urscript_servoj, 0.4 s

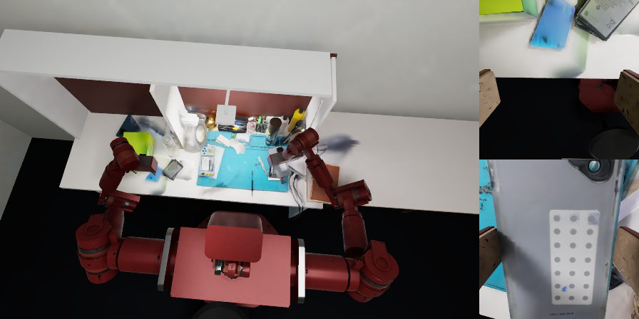R joints 153 -82 -131 -74 43 111 20, 452 -177 92, 13 5 -99, 36 -93 0, 71. L joints 43 71 -63 -111 -53 140 -52, 327 422 173, -3 3 -100, 1 -100 -3, 74. Camera 35 -10 1263, 33 2 -94, 9 -100 1
servoj([2.6727, -1.4385, -2.2810, -1.2832, 0.7510, 1.9442, 0.3463]) # right
rq_move(12) # right
servoj([0.7591, 1.2416, -1.0981, -1.9460, -0.9320, 2.4499, -0.9113]) # left
rq_move(0) # left

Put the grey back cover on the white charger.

servoj([2.6419, -1.2665, -2.2855, -1.2704, 0.8234, 1.8440, 0.1488]) # right
rq_move(50) # right
